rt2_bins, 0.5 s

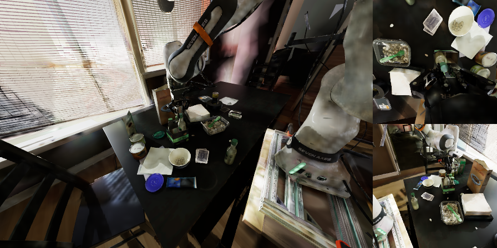R 560 91 200, -4 -1 -100, 43 90 -2, 27. Camera 193 497 541, 50 -63 -59, -80 -60 -4

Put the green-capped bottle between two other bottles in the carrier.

0 128 128 116 129 128 128 255
